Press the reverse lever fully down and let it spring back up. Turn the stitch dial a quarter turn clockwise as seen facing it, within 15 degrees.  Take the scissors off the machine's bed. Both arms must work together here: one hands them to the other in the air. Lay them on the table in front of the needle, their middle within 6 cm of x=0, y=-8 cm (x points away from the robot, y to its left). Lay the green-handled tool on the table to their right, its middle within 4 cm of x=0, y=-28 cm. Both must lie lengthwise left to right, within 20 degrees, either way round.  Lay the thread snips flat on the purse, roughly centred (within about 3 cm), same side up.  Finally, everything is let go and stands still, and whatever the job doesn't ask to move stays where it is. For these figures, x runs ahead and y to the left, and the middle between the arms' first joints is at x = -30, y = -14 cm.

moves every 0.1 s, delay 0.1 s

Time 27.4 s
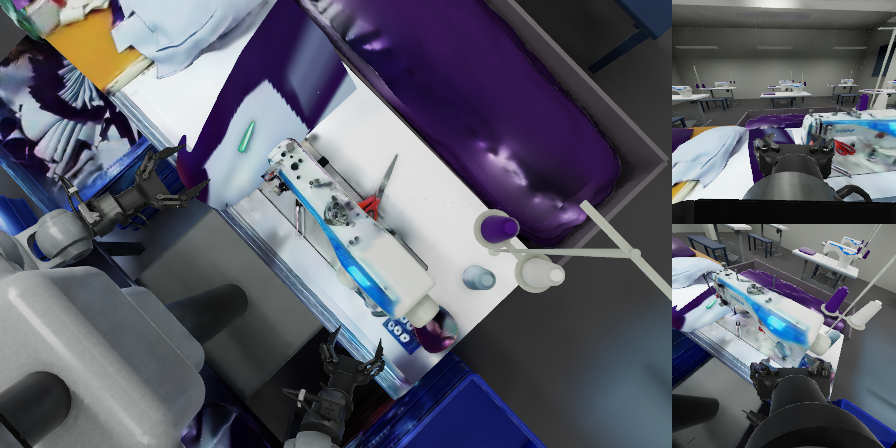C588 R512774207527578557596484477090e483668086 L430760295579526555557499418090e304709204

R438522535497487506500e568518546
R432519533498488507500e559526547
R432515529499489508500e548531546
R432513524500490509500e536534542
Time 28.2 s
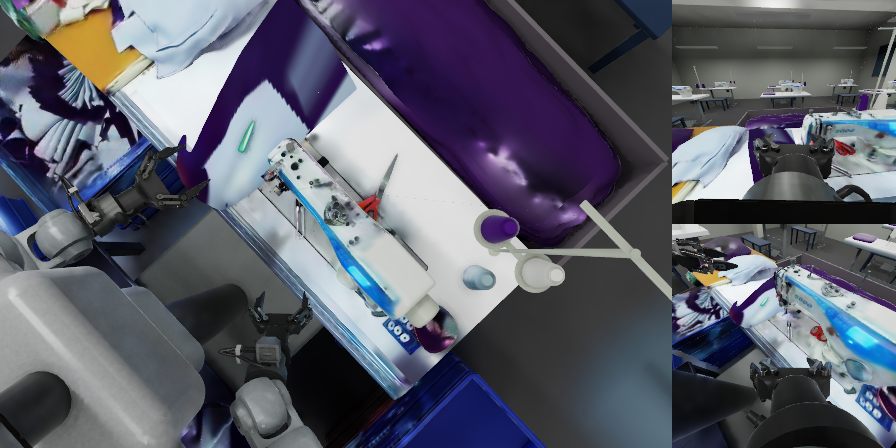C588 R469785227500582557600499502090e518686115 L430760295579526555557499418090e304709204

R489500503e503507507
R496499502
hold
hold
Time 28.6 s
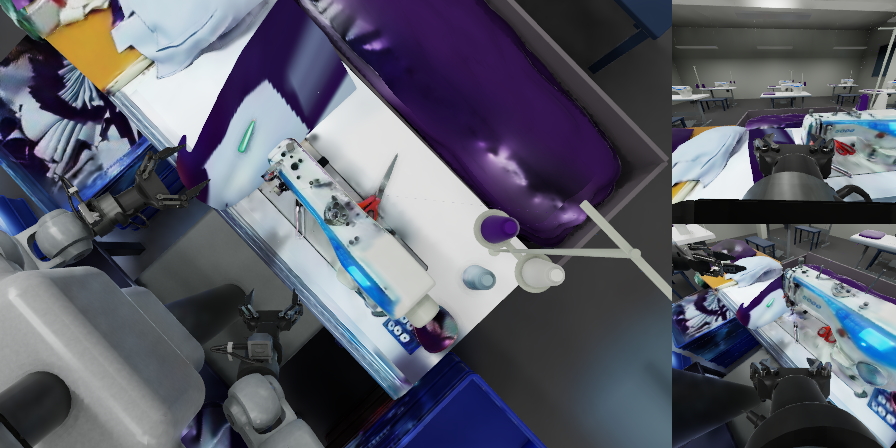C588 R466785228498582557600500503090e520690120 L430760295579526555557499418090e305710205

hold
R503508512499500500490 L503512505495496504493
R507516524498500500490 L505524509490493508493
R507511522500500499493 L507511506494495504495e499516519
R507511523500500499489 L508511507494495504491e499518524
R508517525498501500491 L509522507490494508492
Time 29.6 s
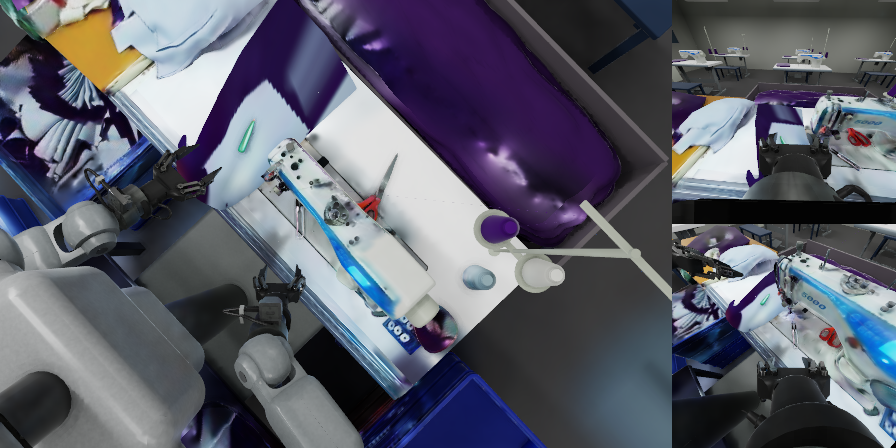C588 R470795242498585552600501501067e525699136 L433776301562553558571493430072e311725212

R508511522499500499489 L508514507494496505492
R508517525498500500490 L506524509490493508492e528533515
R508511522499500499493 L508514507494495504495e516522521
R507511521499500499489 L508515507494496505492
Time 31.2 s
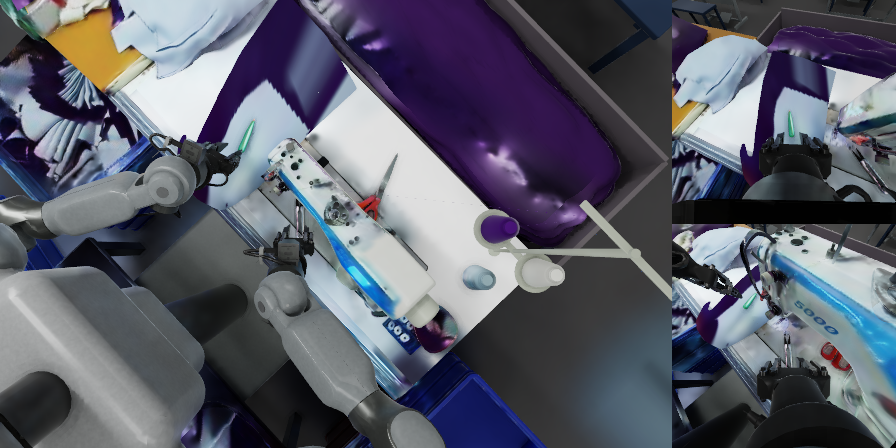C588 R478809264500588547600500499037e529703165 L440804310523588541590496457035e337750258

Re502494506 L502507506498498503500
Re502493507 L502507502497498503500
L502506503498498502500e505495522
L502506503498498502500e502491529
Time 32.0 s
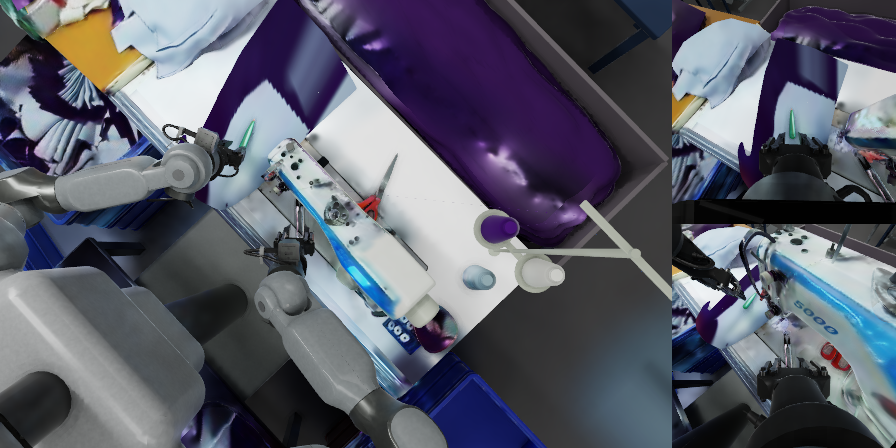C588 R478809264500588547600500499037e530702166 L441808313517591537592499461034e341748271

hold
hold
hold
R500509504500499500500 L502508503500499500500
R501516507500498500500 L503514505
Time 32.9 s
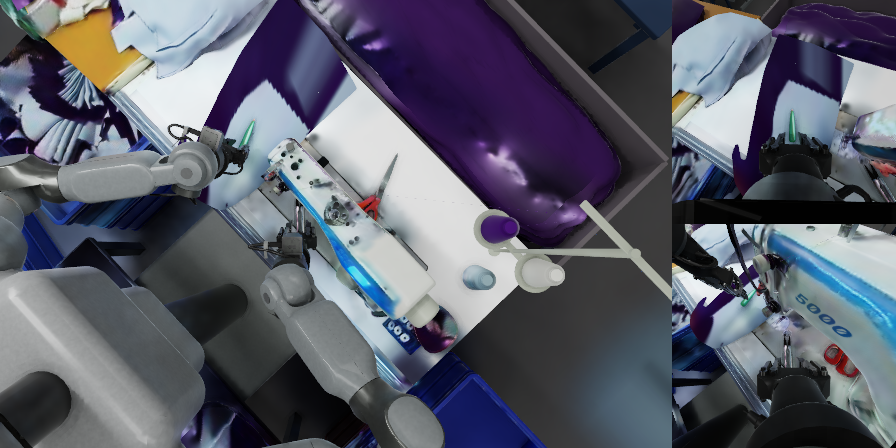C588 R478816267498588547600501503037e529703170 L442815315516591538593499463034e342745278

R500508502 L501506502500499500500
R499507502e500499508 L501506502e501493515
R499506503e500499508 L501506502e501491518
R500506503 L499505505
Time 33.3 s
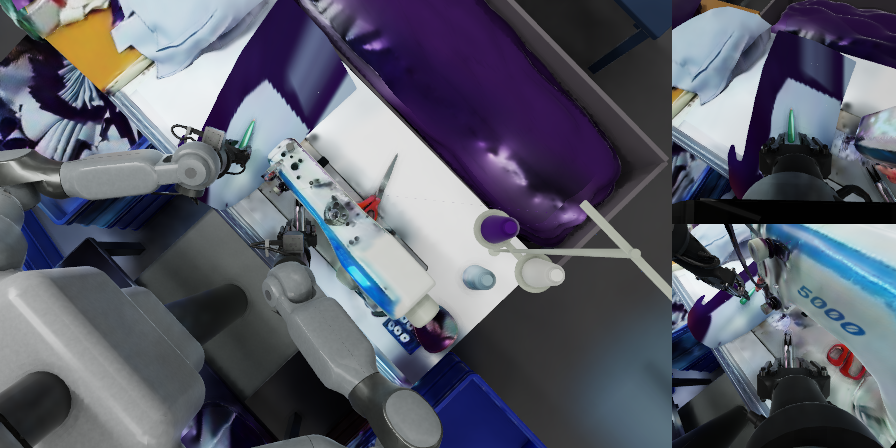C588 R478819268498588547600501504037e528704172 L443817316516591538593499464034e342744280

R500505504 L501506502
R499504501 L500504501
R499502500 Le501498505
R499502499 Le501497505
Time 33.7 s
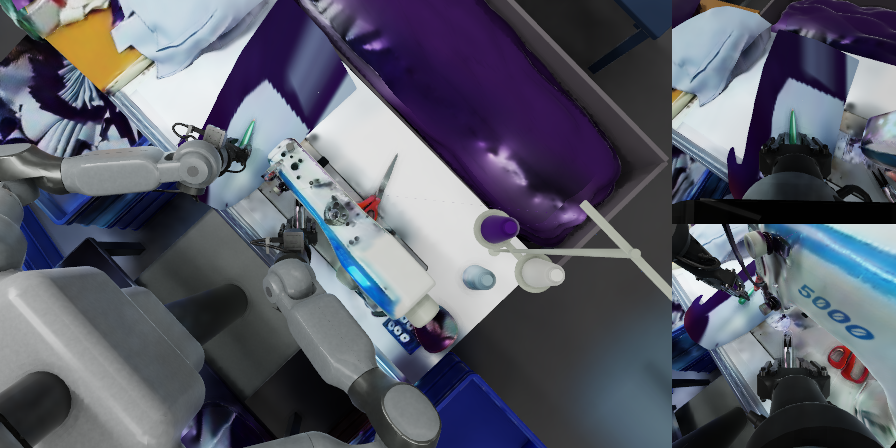C588 R478820270498588547600501504037e528704173 L443818316516591538593499464034e342743282

R499502498
R499502498
R499502498
R500501498
R500501498
R500501498
R500501498
R500501499
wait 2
R500501499500499500492 L500500500500500500492
R500501499500499500492 L500500500500500500492
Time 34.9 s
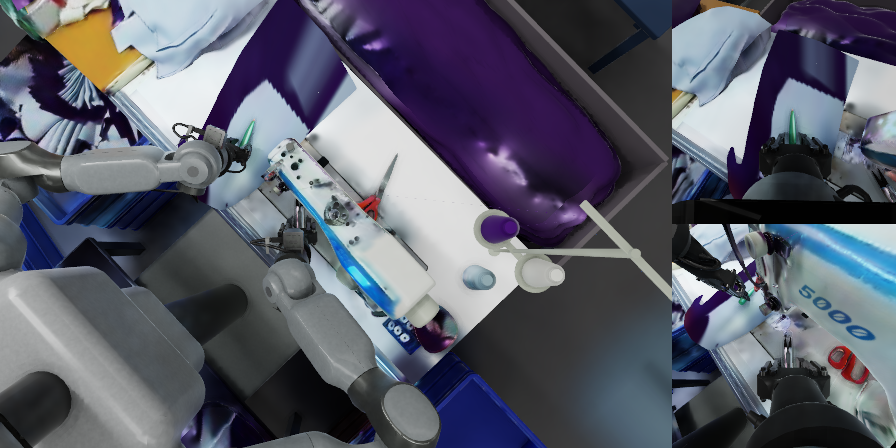C588 R478820270498588547600501504036e528704173 L443818317516591538593499464033e342743283

R500501498499500500483 L500500500500500500483
R500501498499500500483 L500500500500500500483
R499501499500500500483 L500500500500500500485
R499500499500499500487 L500500500500500500489
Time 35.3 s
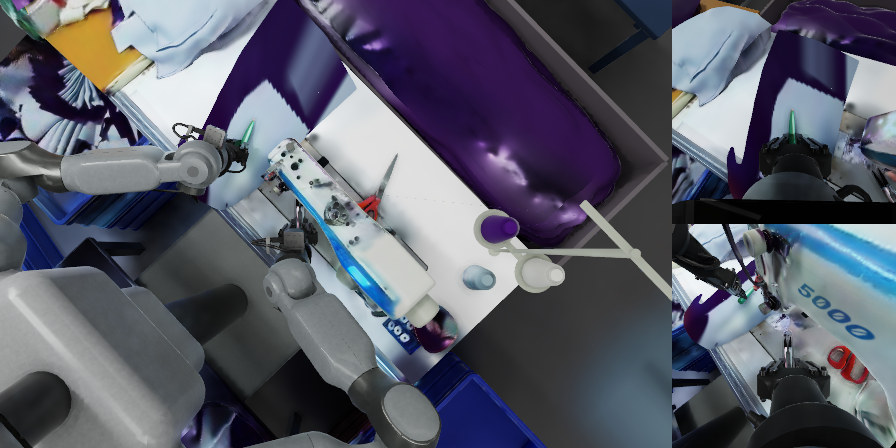C588 R478820270498588547600501504017e528704173 L443818316516591538593499464016e342743283

R499500500500499500489 L500500500500500500493
R499500500500500500491 L500500500500500500493
R500500500500500500495 L500500500500500500493
R500500500500500500495
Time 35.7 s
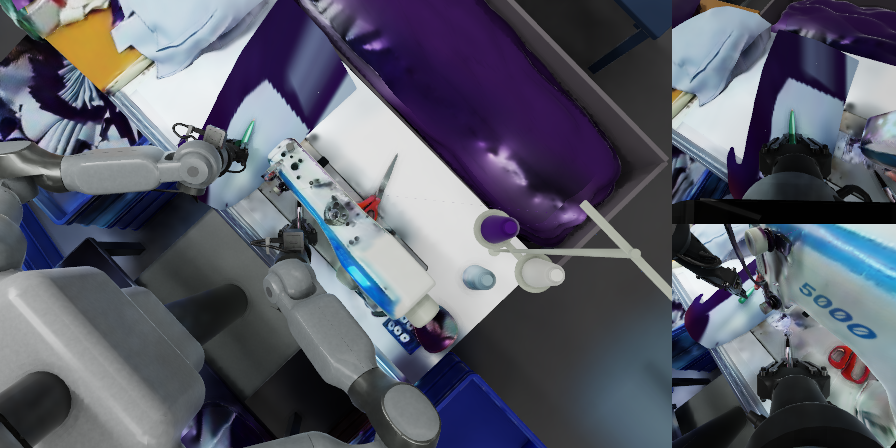C588 R478820269497588547600501504012e528704173 L443818316516591538593499464016e342743283

R500500500500500500495
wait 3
R500485485 L499487495500508500490
R500471469500501500490 L497473489501516500490
R505474465 L500477483501516500490
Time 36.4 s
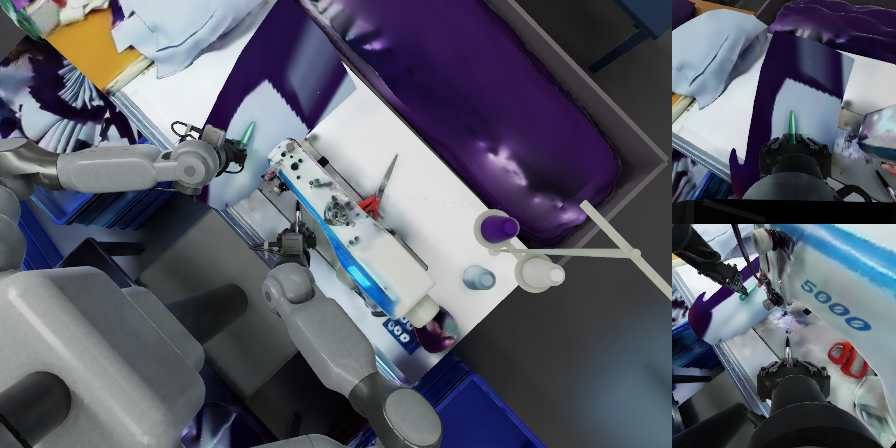C588 R477818265497589546600501505012e529703170 L442815316518591537590499457016e341741285

R511485466501503500490 L503489476500514500490e492482519
R513493465 L503496474499513500490e495482521
R509494478 L502495487500508500490
R510494479 L504497483500508500490
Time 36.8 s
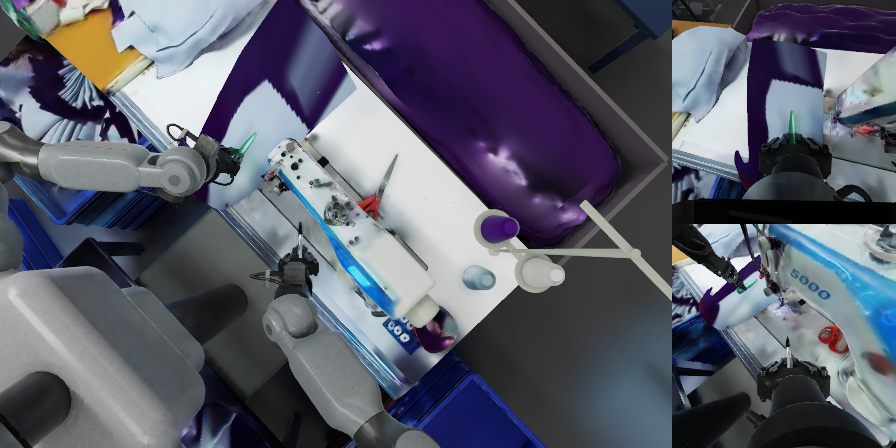C588 R480813249498589545600501502012e530697155 L443811307525591532580499440016e336733292

R511492475502501499490 L504498478500511500490
R514494466501502499490 L504498473500513500490e501487515
R510496477 L502498483500508500490e502485518
R513495480500502500490 L503497484500508500490
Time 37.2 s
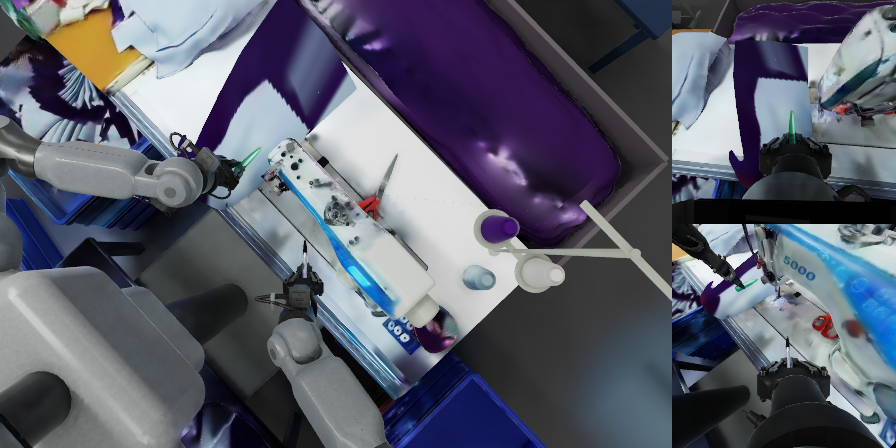C588 R483812239499589546600501502012e530693145 L444810300529591529572499431016e336731295

R516493477 L505497479500511500490
R521494469501503499490 L505497472500513500490
R516495481501503499490 L503498483500508499490e505490513
R517496483 L504498484500508499490e507488516
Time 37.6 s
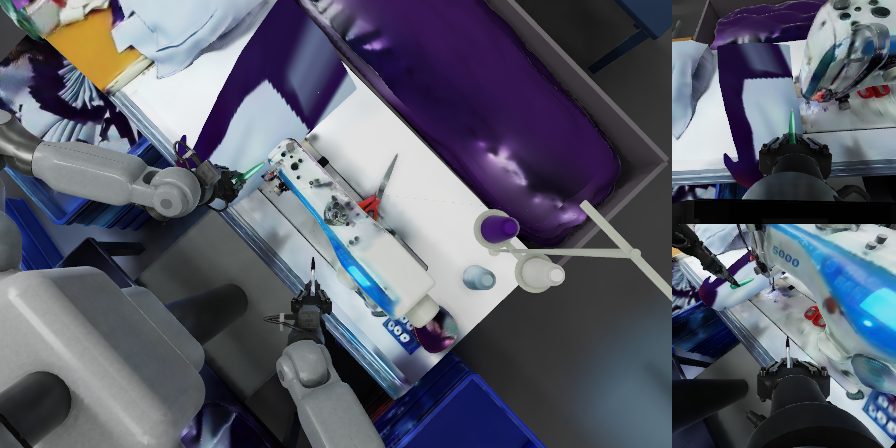C588 R488811227499589545600501499012e527687132 L446810291533591524561498421016e337728298

R522494481 L505497482501511500490
R529496472501503499490 L508497473500513500490
R523496482501503499490 L506498483500508500490
R523497483500503499490 L506498484500508500490e511493512
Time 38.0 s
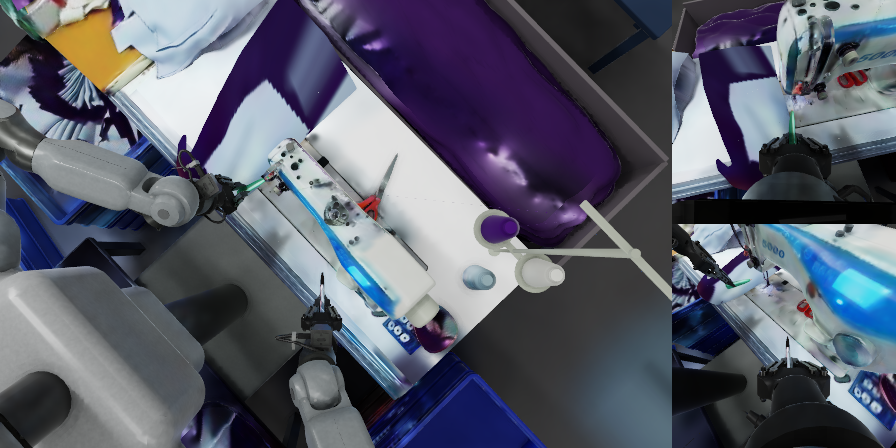C588 R494811219499589546600502499012e522682121 L448809284536591520550499413016e340726302

R526496481 L508498480500511500490e515491516
R533497475501502498490 L510498477500513500490
R526497483501503498490 L507498485500508500490
R525497483501503499490 L508498484500508499490
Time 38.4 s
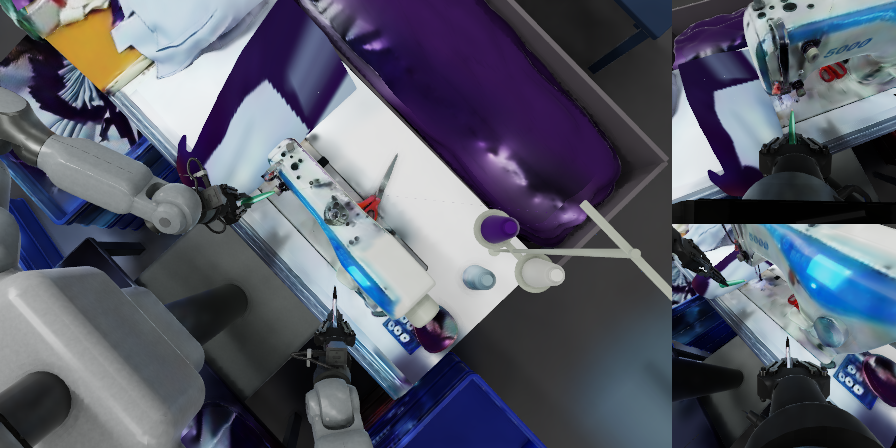C588 R503810210500589546600501497012e516678111 L451809277538591515537499407016e346724306

R526496481 L510499480500511499490e519494513
R535497474500503498490 L512499475499513500490e525493516
R526496484500503498490 L509498487500508500490
R526495486 L510499487500508500490
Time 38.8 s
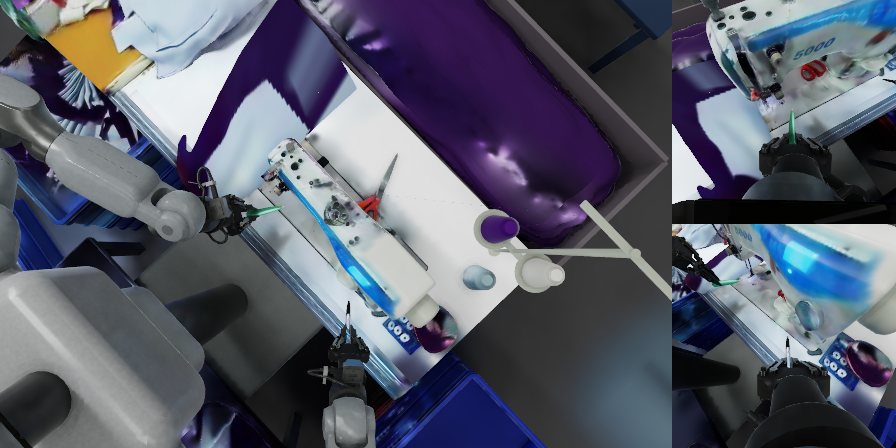C588 R510810201500589545600502495012e510675103 L455808269541591509524499403016e352723310

R529495483 L513501482501511500490e525497509
R537496477501502498490 L517500478500513500490e531495512
R538495480501503498490 L516500479500513500490
R540494482501503498490 L517500481501513500490
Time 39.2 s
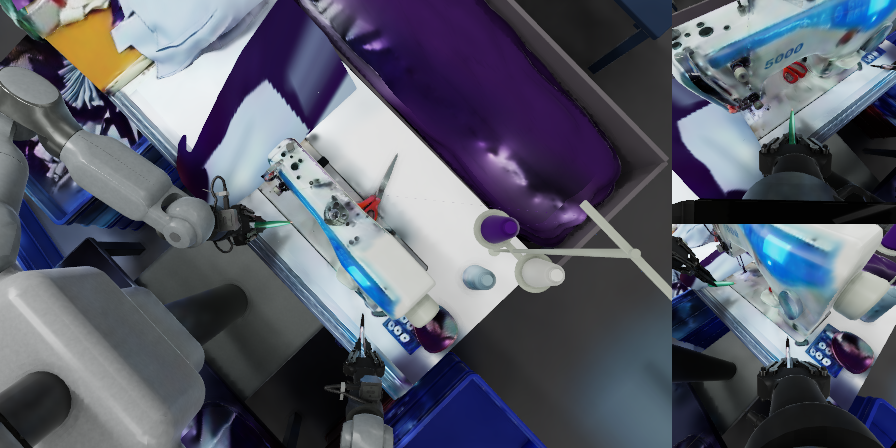C588 R518810194500589546600503495012e505673099 L459808262541591503509499400016e360722312

R540494485501502498490 L517501480501513500490e532495507
R542494489501502498490 L517501481500512500490e536490510
R544494494501502498490 L516501482501512500490
R545493497501502497490 L516501482501512500490
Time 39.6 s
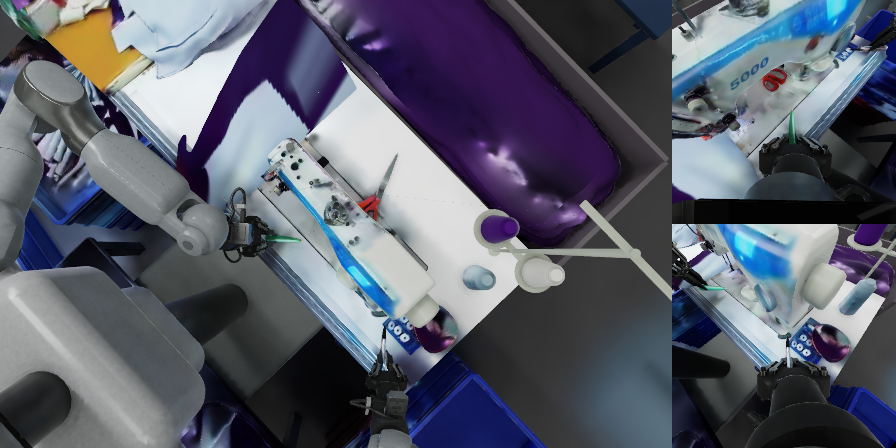C588 R531809188501589546600503493012e502673097 L466808253541591495491499400016e372721315

R532494500 L511500488500508500490e530485508
R531494505 L512500489501509500490e531484507
R535495508 L515501484501512500490
R542494509501501498490 L517500480501513500490
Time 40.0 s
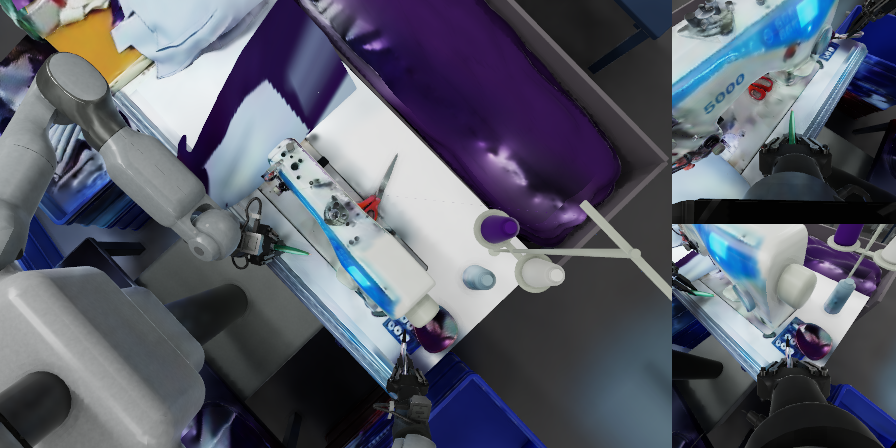C588 R545808186502589546600502491012e505674099 L472808245540591488474498403016e386715317

R538497517 L515502484501512500490e537484501
R535499524 L515503485501512500490
R534500529501500499490 L515503486501512500490
R524499522 L510502491501508500490e528483499
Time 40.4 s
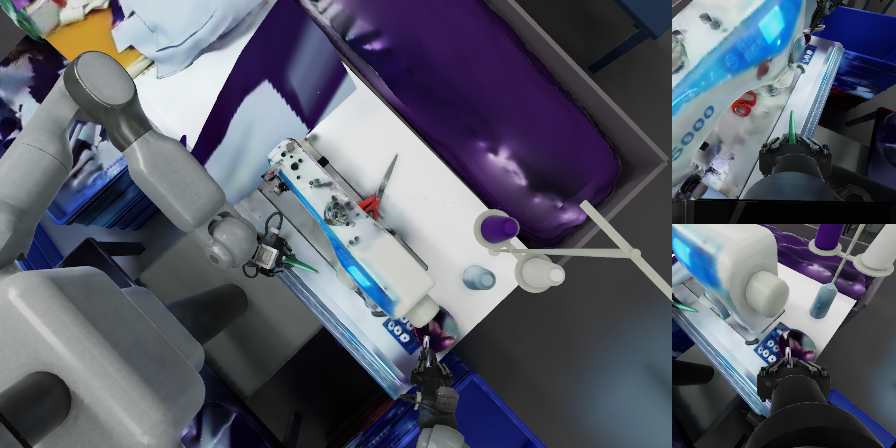C588 R557809191503589546599502489012e511675105 L477809238537591482460498408016e398711317

R512497513 L513507489501509500490e535481496
R504497506 L516511485501512500490
R504497503 L517511486501512499490
R504497504 L512512491501509500490e532484490
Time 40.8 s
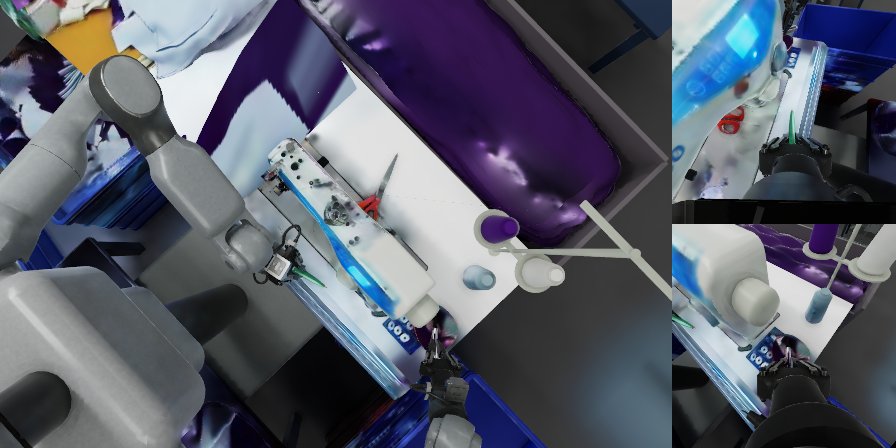C588 R560809195504589546599501489012e514676109 L482812232534591477446498416016e411706314

R503496504 L509512494501507500490e532481490
R503496504 L509510497501507500490
R503497503 L506509498501505500490
R502498502 L506507498501504499490
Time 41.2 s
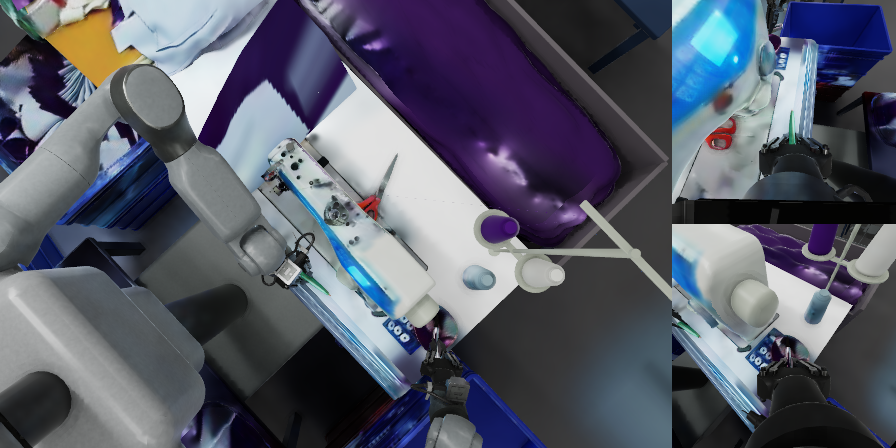C588 R561809195504589546599501489012e515676109 L486816229531591473438498422016e421701310

L504505496e516489493
L502506498e515489493
L502506501
L500508502
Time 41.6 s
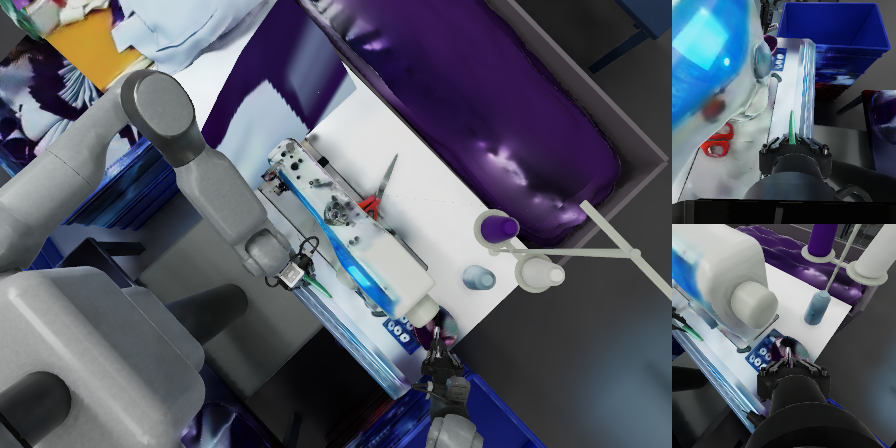C588 R561808196504588546599501490012e515676109 L487818228531591473436499424016e426699308

L500507500
L499504498
L498504499
L498503499
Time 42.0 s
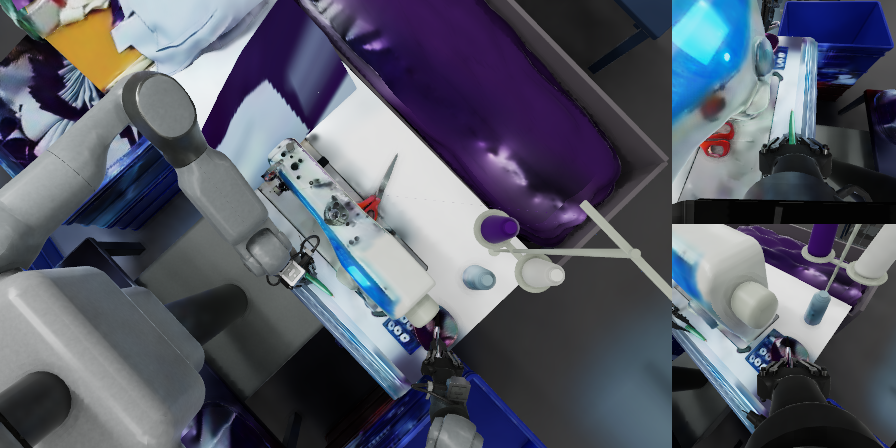C588 R561808196504588546599501490012e515676109 L488819228532591473436500424016e426699308

L498503499
L498503499
L498503499
L497503499
L497503499
L497503499
L498503499
L498503499
L498503500
L497503500
L497503500
R500510505 L497502500500500501521
R501521510 L497501500500500501521
R498522507 L498501499500500501516
R496517501
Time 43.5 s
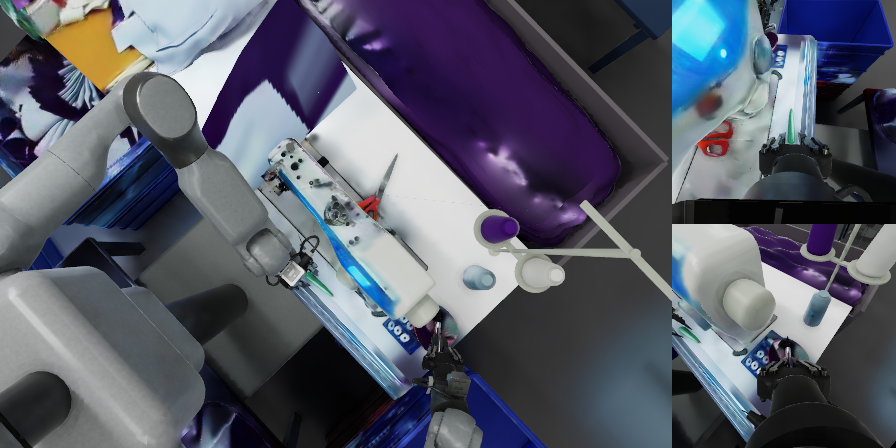C588 R562812198505588547599500489012e517677112 L487820228531591473436499424033e426699308

R498509499 L498487503
R498505498 L495475506e497478510
R499502499500501500522 L497472510500495496500e489481515
R499501499500501500522 L498478513500490493500
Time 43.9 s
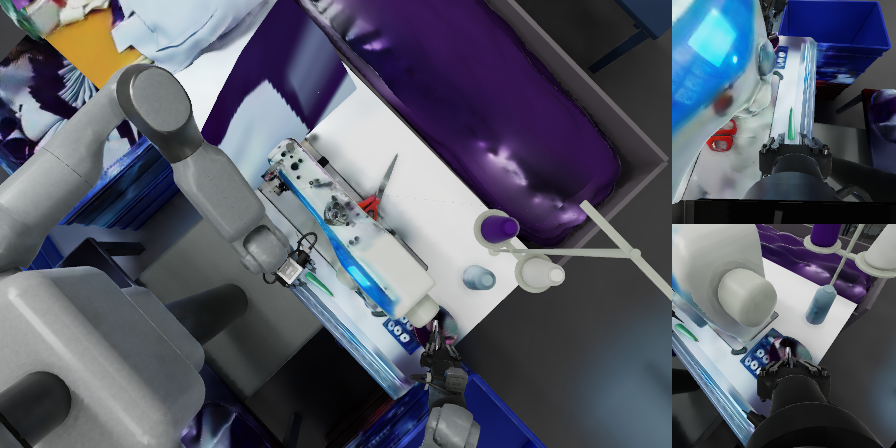C588 R562815199505588547599500489014e519678115 L487813231534591475438501421035e423696311

R498501499499500500519 L493484513499486492505
R498501499499500500506 L496484512498485491505
R498492498500499500500 L496487511498485492506e477507511
R497482497 L499488513499485492500e479508508
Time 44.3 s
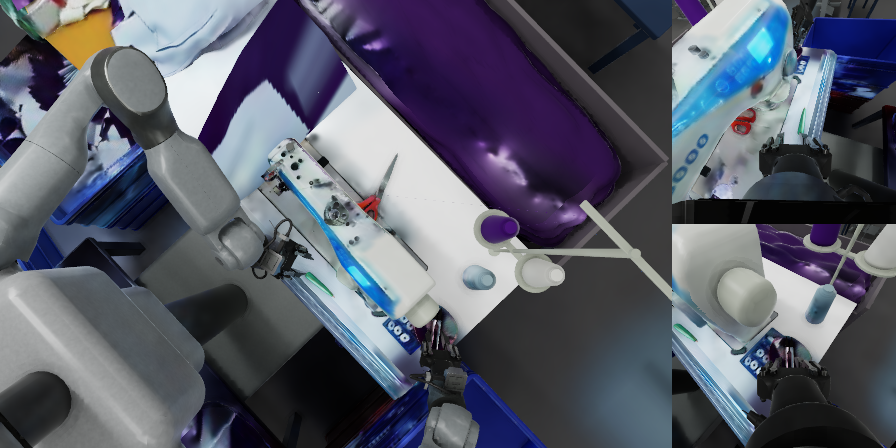C588 R561815198504589546599500490033e518678114 L485808238547586482455507411040e414697316

R493474490501497500500 L502492511499487493500
R488471485502495500500 L504495510498487493500
R490476483501496500500 L507495509499490494500
R484481484501496500500 L506497507499490495500
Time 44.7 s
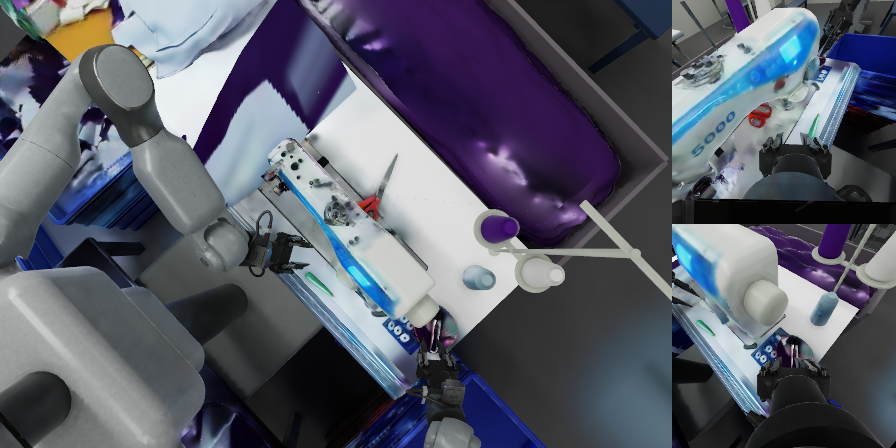C588 R557806194501588547600501496033e512675106 L486806244558581492474510404042e408701318

R475483487502494499500 L509497507499488493500
R477488489502495500500 L506499504499490494500
R476490490501496500500 L507500505499490495500
R472490490501495500500 L511499508499489494500
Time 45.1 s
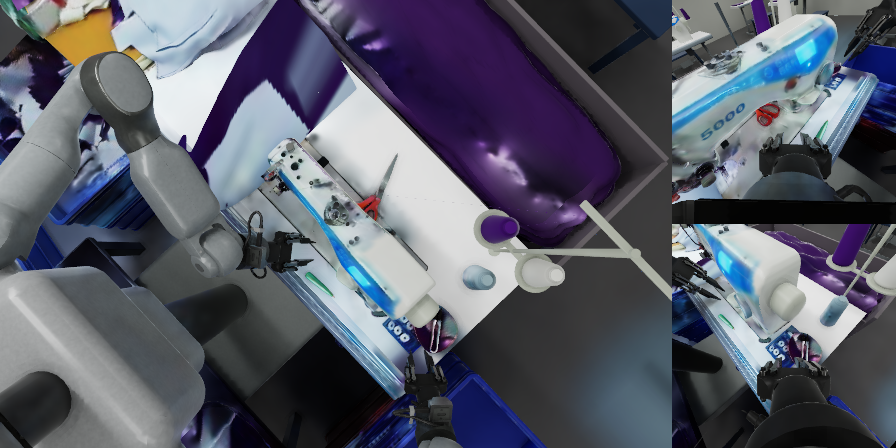C588 R548801188497588548600501504033e504674098 L489806247565576501490510401042e405707316

R471491491501495501500 L510500507500490494500e493520493
R471492492501495500500 L511502507500489494500e493522491
R467491496501493500500 L513503508499487493500
R471493497501495500500 L511502507499490494500
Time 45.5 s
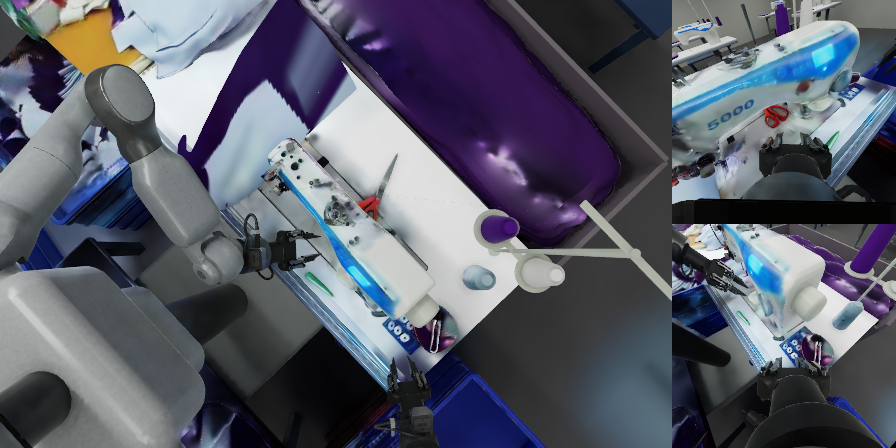C588 R534798185492587548599501514033e496672092 L493806251571569514509510401042e403716312

R474492503501495500500 L512503507499490494500
R470491507501493500500 L516503511500487493500
R476493508501495500500 L512503507500490495500
R477494512501495500506 L511503507500490495500
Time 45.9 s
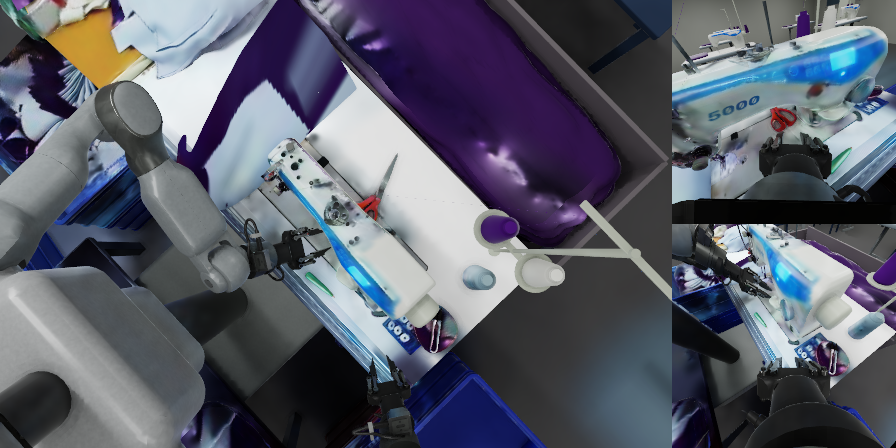C588 R523795187488586549598501522033e492671090 L498808254574563524524509403042e403723307

R475493517501494500506 L514503510500488493500
R478493517501494500500 L513503506499490494500e495521484
R479494520501494500505 L512503508499490495500e493522483
R479494522501494500500 L512503510499489495500
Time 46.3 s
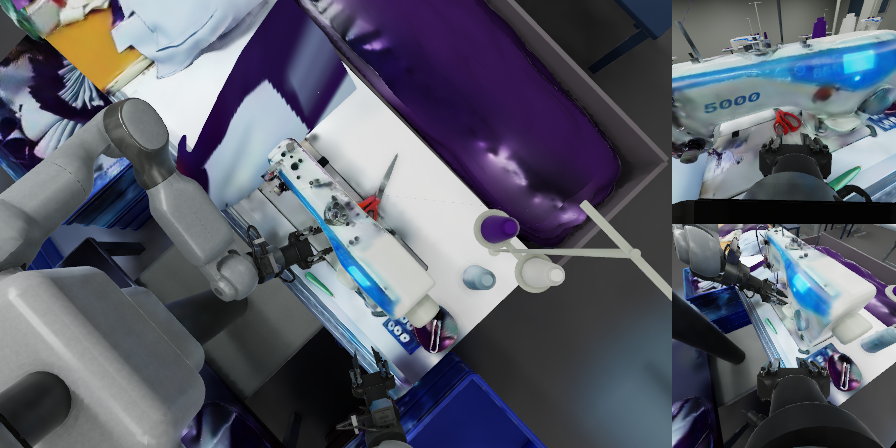C588 R515793192485586549596501528039e492671090 L502809257574558533537506407042e404729302

R477493523501494500500 L512503508500490495500
R487496514501496500500 L507501505500494497500
R489497512501497500500 L506501504500495497500e493513488
R490497511500497500500 L507500506500494496500e492515487
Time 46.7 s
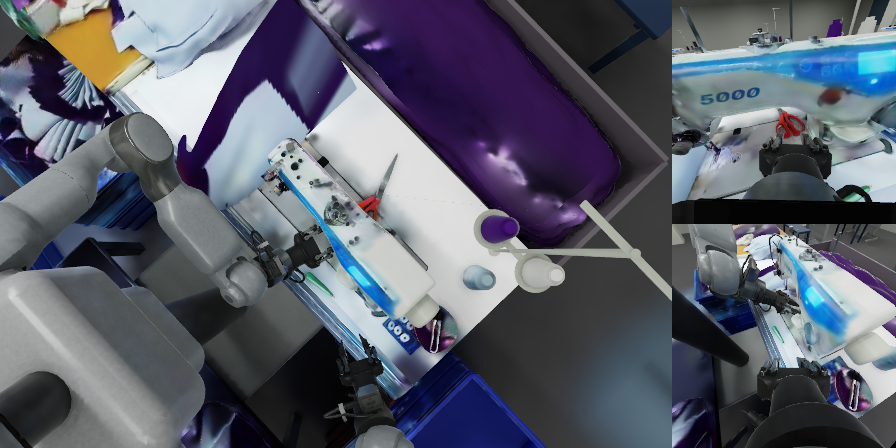C588 R508791199481585549594501535042e496671092 L506810260574553542548503412042e404734296

R489496512500497500500 L505503505499494498500
R491497510501497500500 L506501504500496498500
R493497509 L506499503500496498500
R495498507 L503500503500497498500e492511490
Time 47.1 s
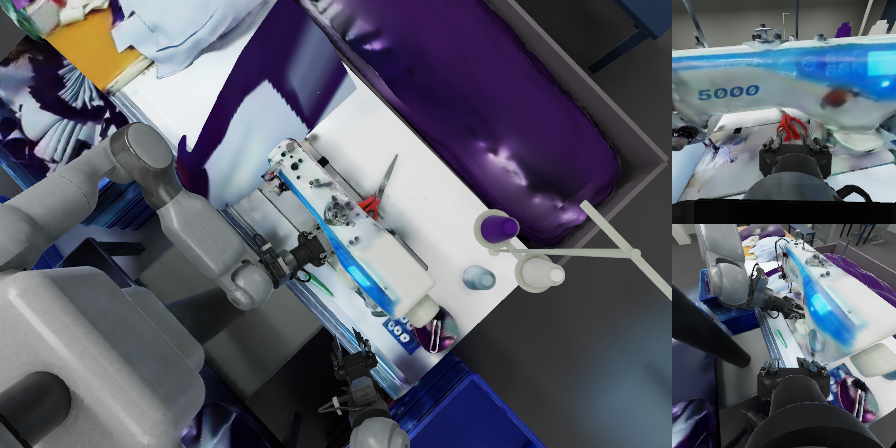C588 R505790203479585549592501538042e497672093 L507811262572551547554502416042e402738292

R495498506500498499500 L504499502500497498500e489512490
R495498506 L501502503499497499500
R495498506 L504500503499497499500
R496498506500499500500 L504498503
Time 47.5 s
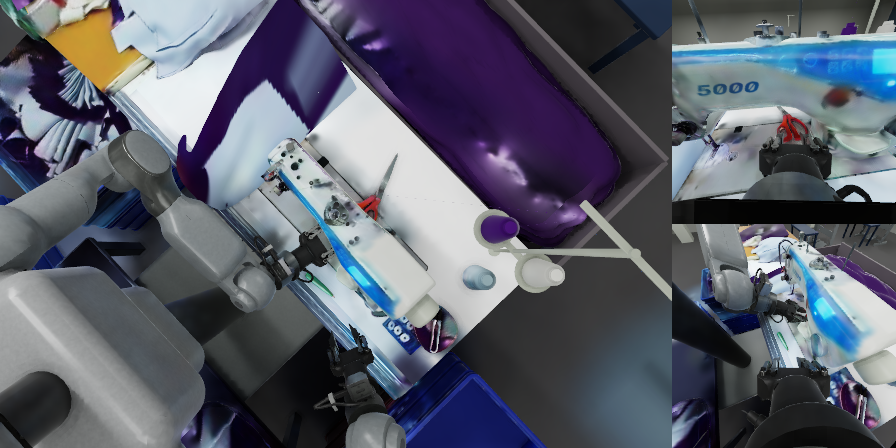C588 R503790204479585548592501539042e498672094 L508812262571550549556501417042e400741290

R497499504 L503498501e495506494
R499499503 L501499501e494506495
hold
L501499502
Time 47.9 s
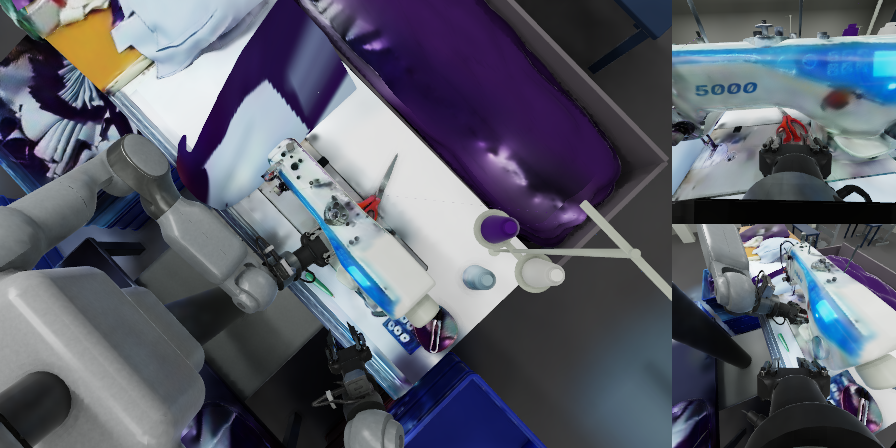C588 R502789205478585548592501540042e499672094 L508812262571550549557500418042e399743288

L502498502
L501498501
L501499501
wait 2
L508504506
L514508510501500499500
L515508513
L512508510e498505494
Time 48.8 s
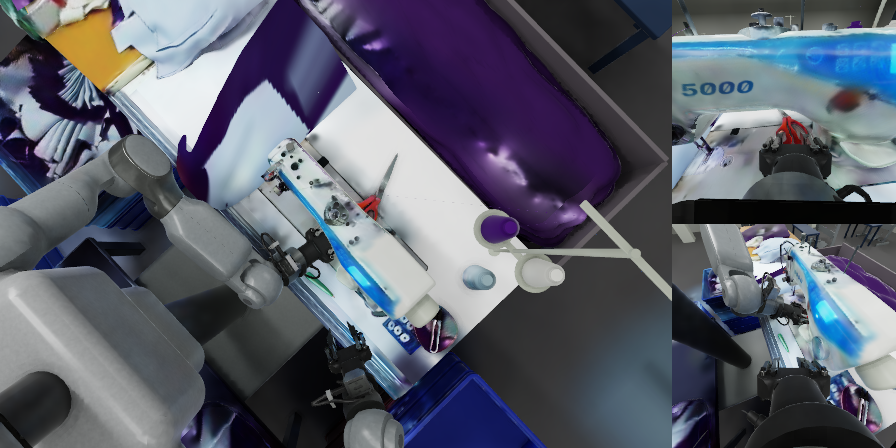C588 R502789206478585548592501540042e499672094 L512814265571549549557500418042e400743287

L507504506e495505494
L503507503
L503508500
L503508502
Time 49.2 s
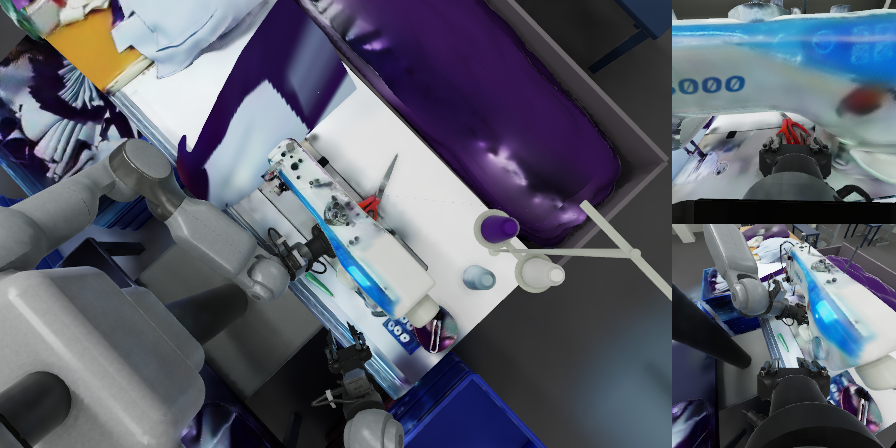C588 R502789206478585548592501540042e499672094 L516816268572549550557500418042e400744285

L502508501
L502508501
L502508501e496505495
L502506501e495505495
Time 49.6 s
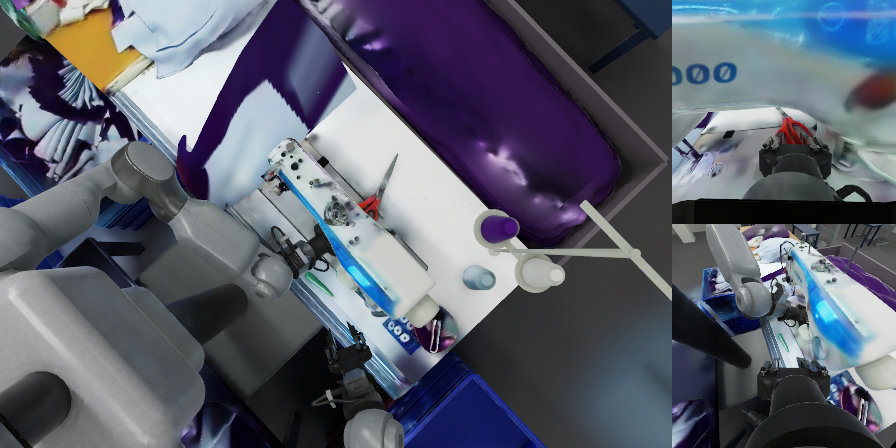C588 R502789206478585548592501540042e499672094 L517818268572549550557500418042e401744284

L500504500
L499503499
L498503498
L498503498
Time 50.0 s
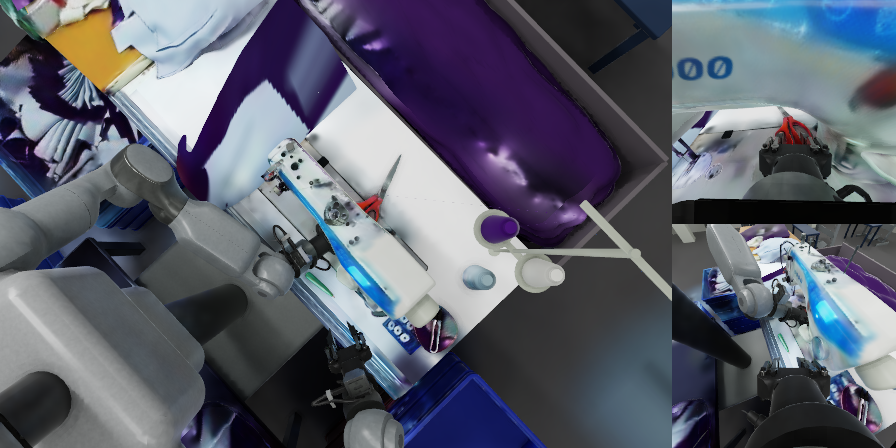C588 R502789206478585548592501540042e499672094 L517819269572548550558500418042e400745283

L498503498
L498503498
L499502498
L499502499
L499502499
L499502499
L499502499
L499502499
L499502499
L499502499
L499501499
L499501499
L499502499500501500460
L499502499500501500460
L498501500500501501468
L498502501500500501470
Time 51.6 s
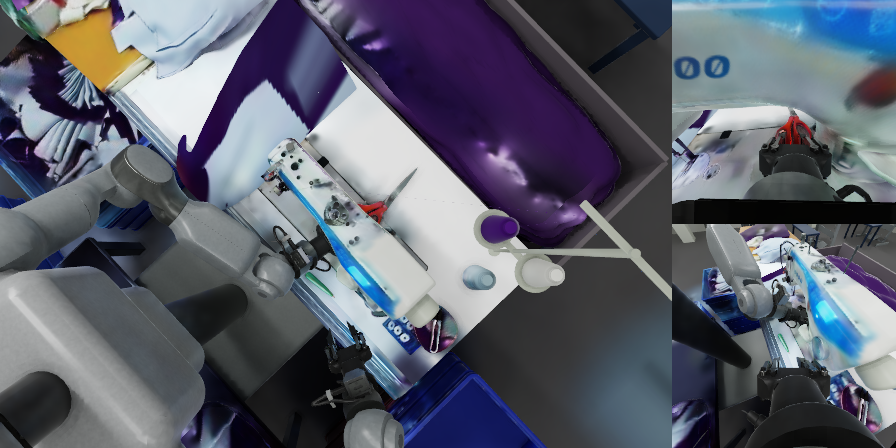C588 R502789206478585548592501540042e499672094 L518818268572548549557499418031e400745283

L498501501500500500470
L499501502500500500470
L499501502
L499501501
L499501501
L499501502
L499501502
L499501501
L499501502
L499501502
L499501501
L499501501
L499501502
L499501502
L499501502
L490492502
L482484502
L476482500500505499490
